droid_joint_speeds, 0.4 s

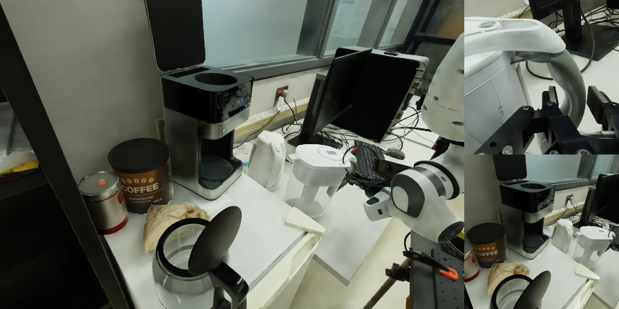R joints 18 40 -33 -151 -152 111 36, 429 -287 38, 69 -67 -27, -72 -66 -21, 37. Camera 430 520 523, 46 -70 -55, -80 -59 8

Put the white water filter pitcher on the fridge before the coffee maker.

[0.02, 0.05, -0.03, 0.05, -0.01, 0.04, 0.03, 0.58]
